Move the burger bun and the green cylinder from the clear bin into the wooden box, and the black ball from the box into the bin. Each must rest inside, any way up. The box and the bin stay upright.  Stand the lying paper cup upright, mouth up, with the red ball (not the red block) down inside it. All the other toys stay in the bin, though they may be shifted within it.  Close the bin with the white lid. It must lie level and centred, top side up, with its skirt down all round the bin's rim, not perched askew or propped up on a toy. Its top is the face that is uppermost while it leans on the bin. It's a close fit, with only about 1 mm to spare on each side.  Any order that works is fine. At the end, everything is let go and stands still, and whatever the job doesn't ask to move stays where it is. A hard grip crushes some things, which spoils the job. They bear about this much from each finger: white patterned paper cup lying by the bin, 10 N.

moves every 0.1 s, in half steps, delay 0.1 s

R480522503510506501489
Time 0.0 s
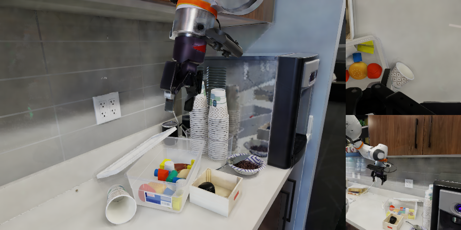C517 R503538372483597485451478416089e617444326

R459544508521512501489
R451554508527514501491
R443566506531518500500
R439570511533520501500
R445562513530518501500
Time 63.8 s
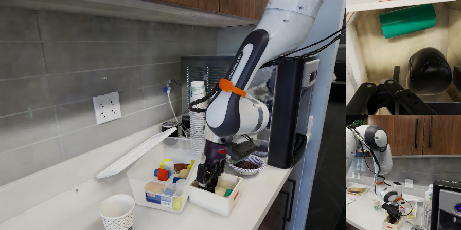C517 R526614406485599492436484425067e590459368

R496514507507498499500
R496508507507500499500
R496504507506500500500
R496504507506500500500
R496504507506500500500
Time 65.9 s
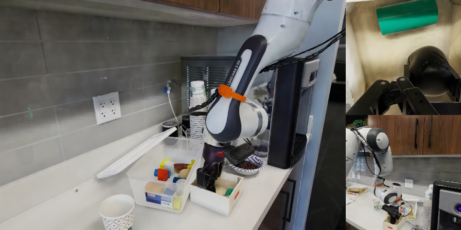C517 R525616407485599495436487424045e588460369

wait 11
R508482497
R513464496
R518426496
R524390495
R516356504
R507334510503498497490
R496324516506494497490
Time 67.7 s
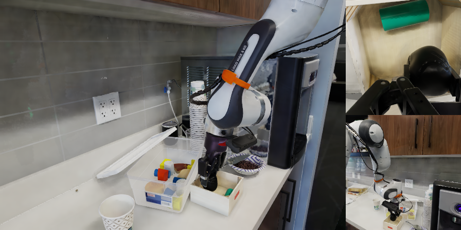C517 R527605407485599495435486425045e593455362

R486324520506492497490
R469346546513490496490
R454368573517486494490
R450416588521482490490
R452456595521482490490
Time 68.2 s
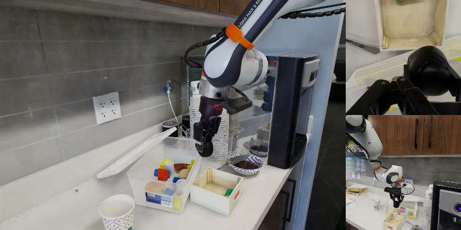C517 R523578415488599504440496420045e600447346

R453486600520482488490
R463502575511488491490
R458518577513488493490
R453526580513486493490
R447530585517486494490
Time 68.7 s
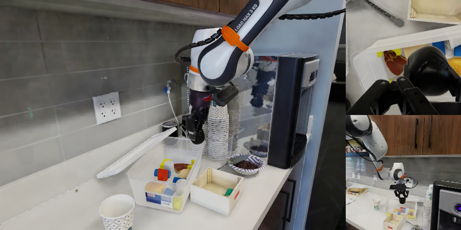C517 R518575429493598516449510415045e597449352

R446546584516488496490
R449562581511490497490
R454566570508492497490
R458576563507494499490
R461582560507496499490
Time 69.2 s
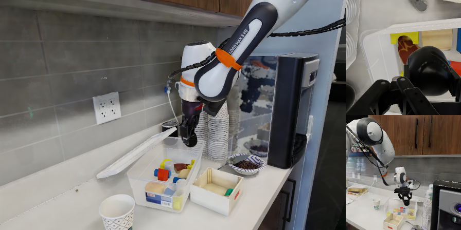C517 R513584440495597524456519412045e591456364

R464574551506496500490
R465578553
R467576551504498499490
R471562547
R472560543
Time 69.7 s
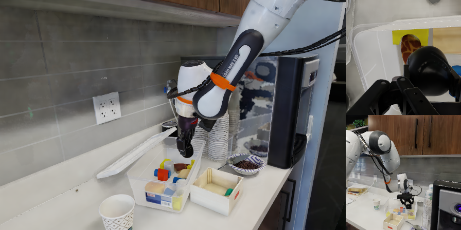C517 R510598447496597525457521412044e585464373

R475552540
R478546537
R479534533
R482530530
R482524527
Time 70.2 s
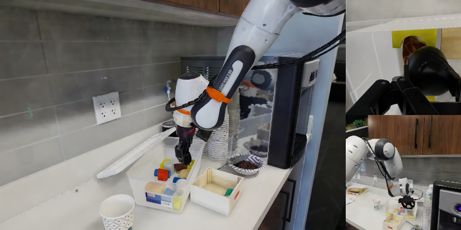C517 R508607450496597525458521412044e581471378

R483522526
R485522524
R486522526
R486522526
R488524524
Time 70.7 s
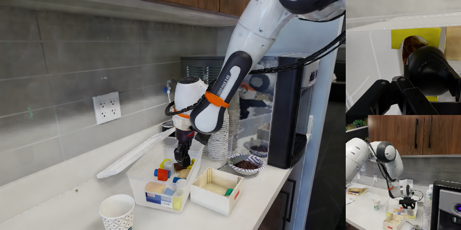C517 R508610451496597526458522412044e579473380

R489524520
R489518520
R487508519
R487502519
R487500519
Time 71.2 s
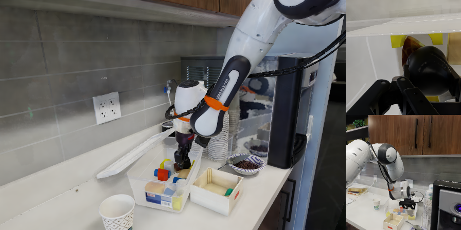C517 R508613452496597525458521412044e578475381

R487500519
R490500516
R493502510
R497502506
hold
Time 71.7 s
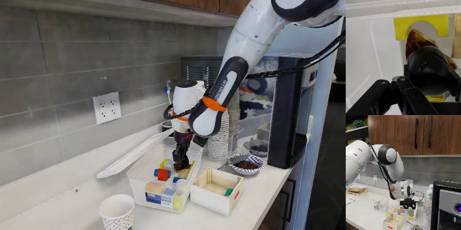C517 R506613454496596527458523412044e577476381

hold
hold
hold
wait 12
R501498499500500500516
R501498499500500500516
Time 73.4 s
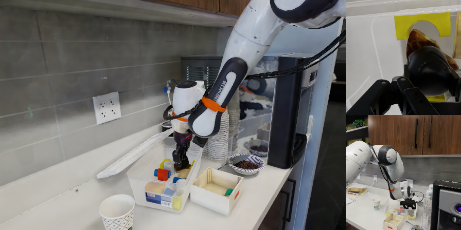C517 R506613454496596527458523412044e577477381

R501498499500500500516
R501498499500500500511
hold
hold
hold
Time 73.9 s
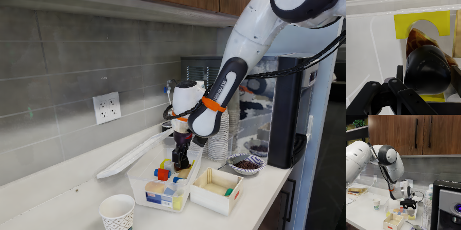C517 R506613454496596527458523412060e577476381

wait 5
R501466484
R500430472497500500500
R485424446493496499500
R474428427486494497500
R467446414480492497500
R461472408477490497500
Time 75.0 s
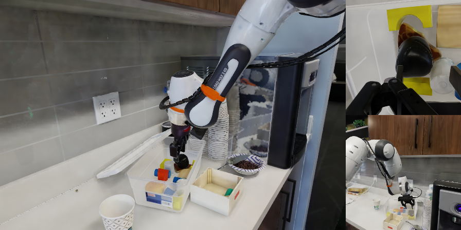C517 R503603448497597525459522412060e579470377

R459490410477488497500
R461502417477488497500
R461516420477488497500
R461522425479488499500
R461524434480490500500
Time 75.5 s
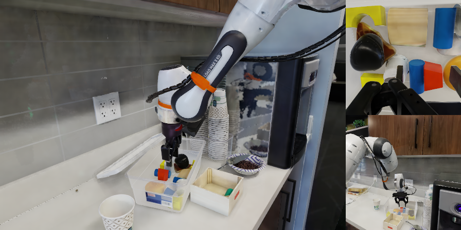C517 R497601431500599514464513408060e579468373

R467524454484492502500
R468528464486494503500
R470528468486494503500
R469528469486494503500
R469526472487494502500
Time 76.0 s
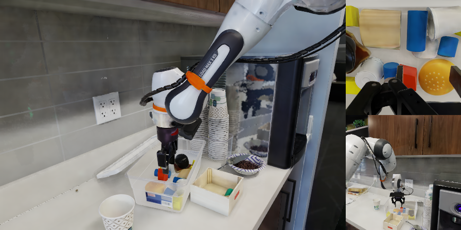C517 R494603422501600507467507406060e578468373

R469524478489494503500
R467522482489496503500
R467520485490496504500
R466520486490496504500
R466520486490496504500
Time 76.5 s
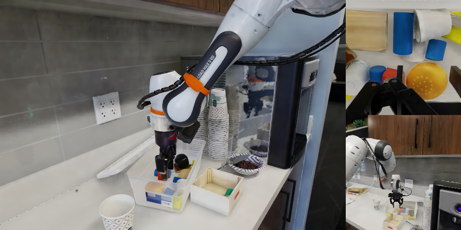C517 R493605418502600504469505405060e577469373

R467518490492496503500
R469516495492496503500
R470514499493498504500
R472512500493498504500
R473512502493498504500
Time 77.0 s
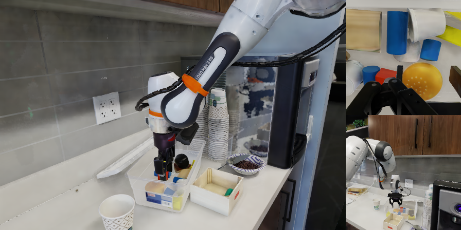C517 R492606416503600503470504405060e576470374

R473512502493498504500
R477512503494498503500
R484510502
R490506502
hold
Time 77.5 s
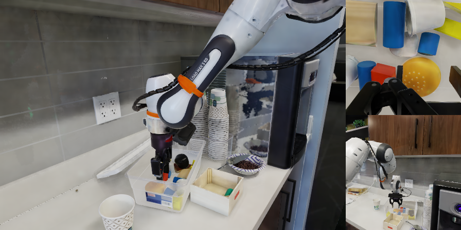C517 R489608416501600500470501404060e575472375

hold
R504496501
R506496500
R506496500
R506496500
R506496500
R506496500
R506496500
R506496500
R506496500
R506496500
R504496499
R504498499
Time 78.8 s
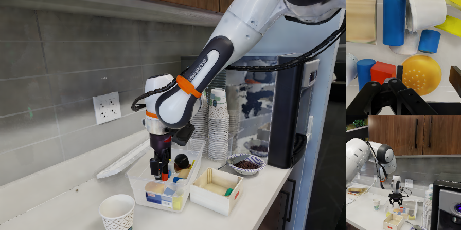C517 R488608417501600500471500404060e575473375

R503500497
R503500497
hold
hold
hold
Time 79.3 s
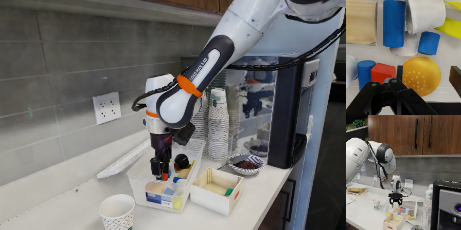C517 R489607416501600500471501404060e575472375

hold
hold
R496518501500502500519
R493534501500504500519
R493546501500504503517
R489558500500504503508
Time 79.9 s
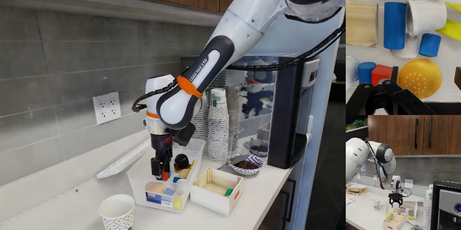C517 R490608416502600501471501404075e574472375

R486564500
R486566503
R484566504
R482564507
R480550509
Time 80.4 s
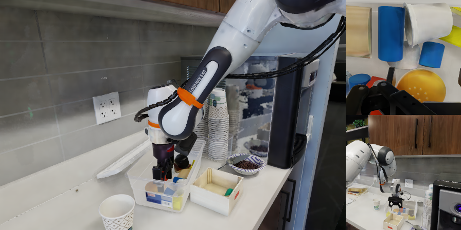C517 R491616415502600500470500405079e572476376

R479536510
R472524506
R467518502
R462518499
R460518498
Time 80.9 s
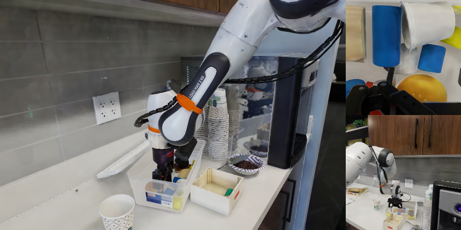C517 R490619414502600499470500405079e570478377

R459520502
R458522506
R459524513
R461524515
R465526513
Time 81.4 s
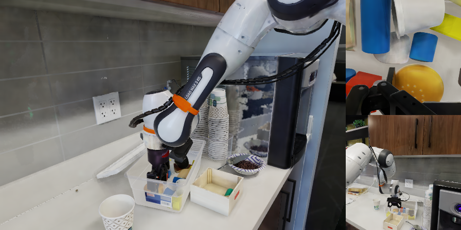C517 R486619413500600500470500405079e568479376

R466526515
R468524513
R469524514
R475524512
R480522512
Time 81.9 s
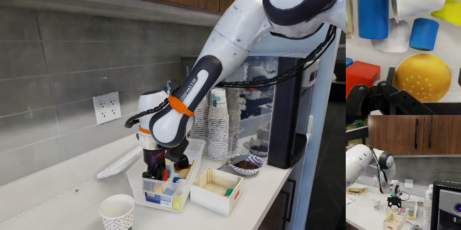C517 R482620414500600500470500405079e567481376

R485522510
R487520510
R489520509
R489520509
R489518509
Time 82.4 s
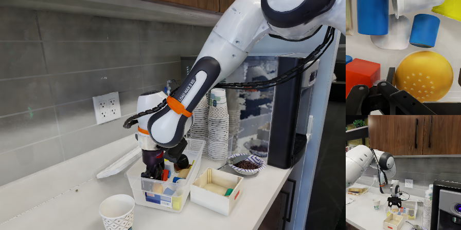C517 R481620414500600500470500405079e566482377

R492514506
R494508503
R497502500
hold
hold
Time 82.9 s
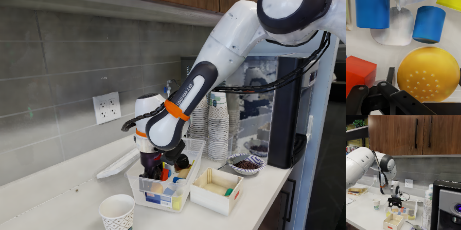C517 R480622416501600501469501405079e565485378

hold
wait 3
R501498499500500500460
R501498499500500500460
R501498499500500500460
R504502496497500500460
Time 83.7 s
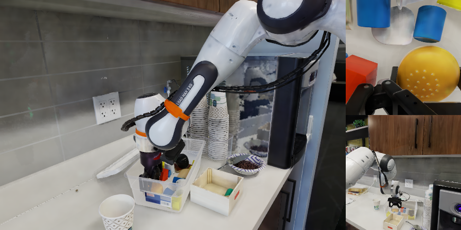C517 R479622416501600501469501405072e565485378

R504502496497500500460
R504502496497500500460
R503502497
R503502497
R503502497
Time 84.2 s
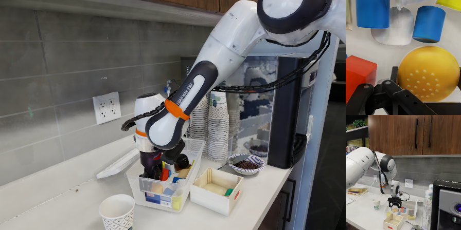C517 R479622416501600501469501405072e565484378

R503502497
R503502497
R503502497
R503502497
R503502497
R503502497
R503502497
hold
R503502497
R508484500
R514466500
R520426503
R526388505
R523346505504500501490
R521320504507502501490
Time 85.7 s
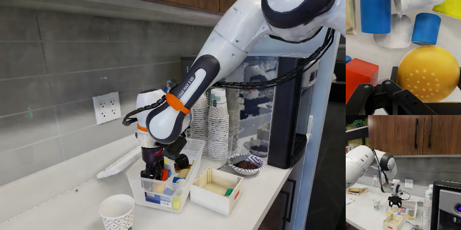C517 R481617415501600498468498405072e568481377

R517356500507500501490
R518354496
R518354493506502500490
R531344494503504500490
R547334495504508501490
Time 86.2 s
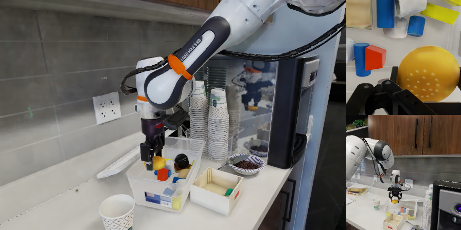C517 R483593415501600499468499405072e576467370

R572366495504512501490
R593404493506514500490
R607438490506516500490
R583462492504512501490
R582472493506512503490
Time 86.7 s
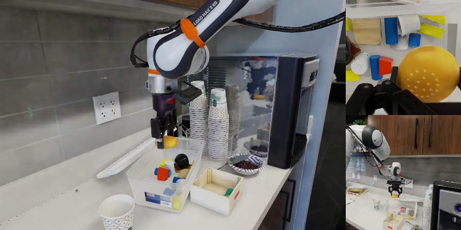C517 R495576413502600497461499408072e586456360

R581476495509514506490
R589478495509516506490
R572476501510512507490
R576476502510512507490
R579478502510514507490
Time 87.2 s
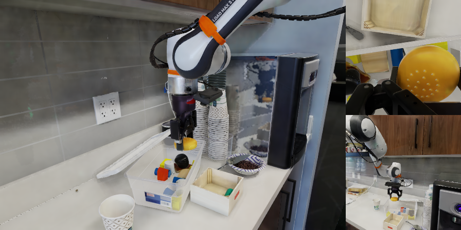C517 R510576410504600496453498412072e593451353

R591482502510516507490
R568480505510512507490
R561498506511510506490
R552518506511510506490
R548530508510510507490
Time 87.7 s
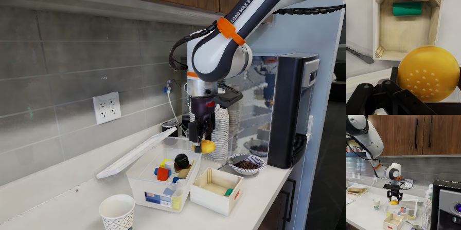C517 R524579408504600496447499415072e598448347

R537548511510508507490
R523554514509506506490
R509556517509504506490
R497540520509504506490
R492534526509504506490
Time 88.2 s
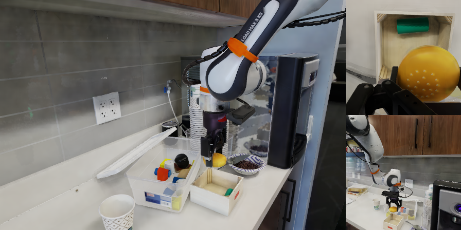C517 R531590406503600496444498417072e598448349

R490528527510504504490
R489524528510504504490
R489520526510502504490
R488516524510502504490
R488512524510502504490
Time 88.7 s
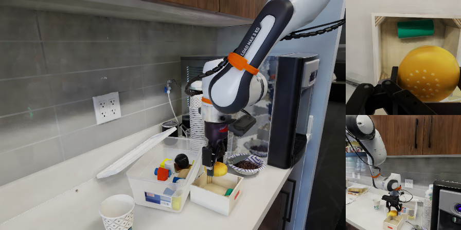C517 R532597406502600496444498417072e595450354

R488510524509504503490
R488508524509504503490
R486508526511504503490
R485504527511502503490
R485498524510502504490
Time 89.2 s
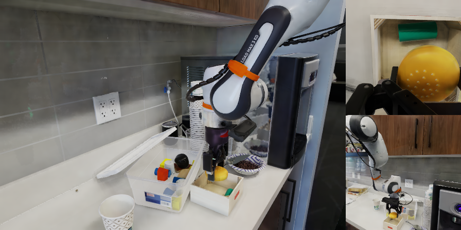C517 R533601406502600496444498417072e594452357

R483492523510502504490
R483488523510502504490
R483488523510502504490
R483488523510502504490
R485488519509502503490
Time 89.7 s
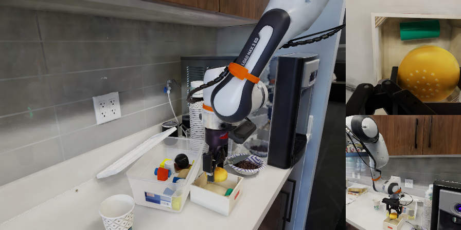C517 R533602407501600497444499417072e594452358

R490490513
R493492507
R497494506
R500494503
R501496501
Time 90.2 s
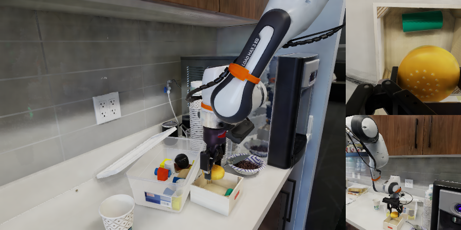C517 R531601409500600500443500418072e593452358

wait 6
R503500497
R503500497
R503500497
R503500497
R503500497
hold
hold
hold
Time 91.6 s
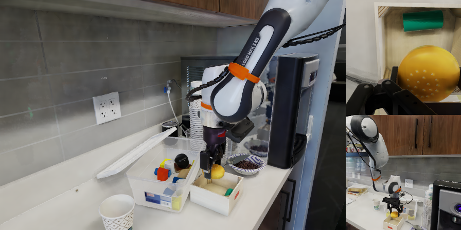C517 R531601409501600500443501418072e593452358

R500520500
R499542499
R497560500
R493570501
R489572503
R487558504
R486552509
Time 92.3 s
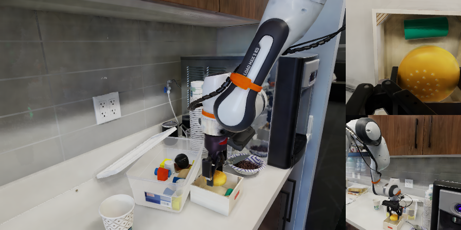C517 R533608408502600500444502417072e591455361

R485544510
R483540511
R482540510
R482540510
R482540510
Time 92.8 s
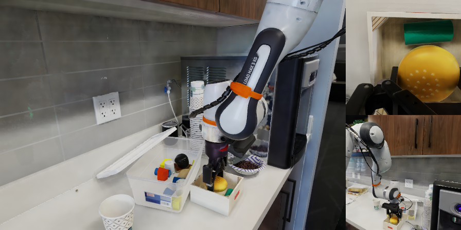C517 R533612408502600500444501417072e588457364

R483540511
R483536511
R483530511
R483524511
R483520511
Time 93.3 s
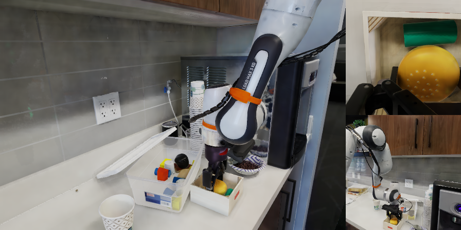C517 R533615408502600500444501417072e587459366

R483518511
R486518509
R492516506
R494510503
hold
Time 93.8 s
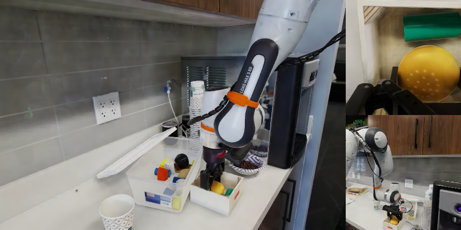C517 R531618409501600500443501418072e585461368

hold
R504500499
R504500499
R504500499
R504500499
R504500499
R504500499
R504500499
R504500499
R504500499
R504500499
R504500499
R504500499
R504500499
R504500499499502499514
R504500499499502499506
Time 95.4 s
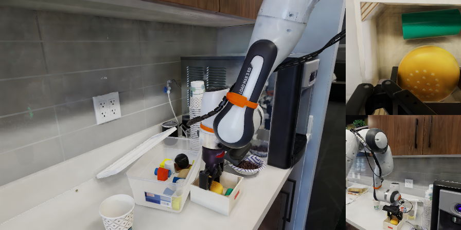C517 R530618409500600501443501418072e585461368

R504500499499502499506
R504500499
hold
hold
hold
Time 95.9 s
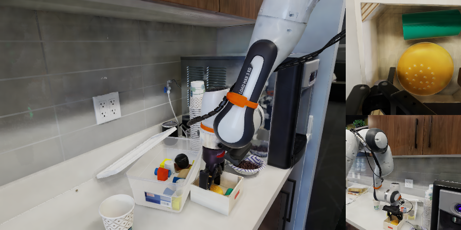C517 R531618410500600501443501418077e585461368

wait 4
R501462496
R501424496500500500500
R486390506500490500500
R470360516503478500500
R452358526503462500500
R440366533504452499500
